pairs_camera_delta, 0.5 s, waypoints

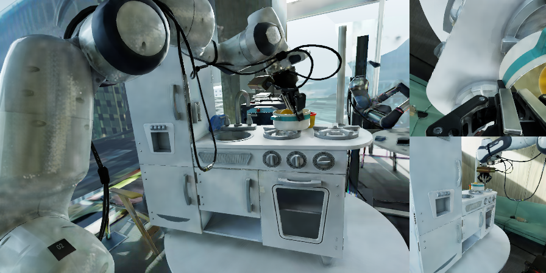R 309 -63 736, 44 87 24, -8 -23 97, 4. Camera 220, -10 -97 -24

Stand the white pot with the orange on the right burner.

position x=+7 y=-23 z=-6 rotation rx=+0.0 ry=+0.5 rz=-0.4 grip=-4
